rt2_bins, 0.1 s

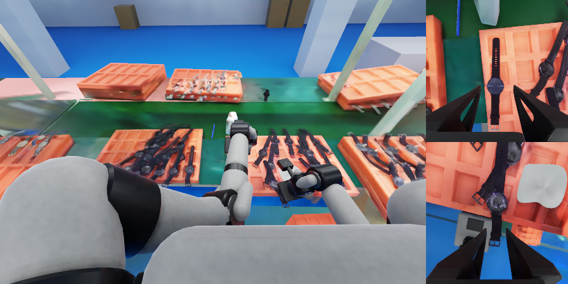R 386 -210 65, 31 7 -95, 24 -97 0, 37. L 589 -43 92, 46 -4 -89, -10 -99 -1, 63. Base. Camera 64 58 683, 70 1 -72, 0 -100 -2

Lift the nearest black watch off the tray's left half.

0 128 127 127 128 128 128 147 129 126 134 117 126 125 73 128 128 128
